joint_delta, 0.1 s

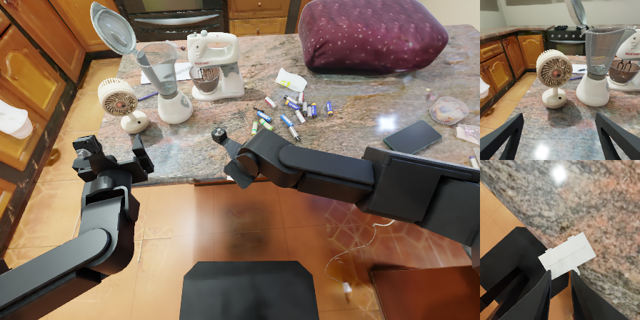R joints -39 17 78 -99 -43 -26 72, 461 33 21, 18 26 -95, 77 -64 -4, 21. L joints 3 -44 -52 123 35 73 0, 477 289 141, 96 25 -14, 25 -97 -2, 79. Torso joints 16. Base. Camera 217 26 521, 49 1 -87, -1 -100 -1

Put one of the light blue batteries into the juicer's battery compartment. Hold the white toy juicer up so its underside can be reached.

R458501488491470488577501 L610613423400421629431501
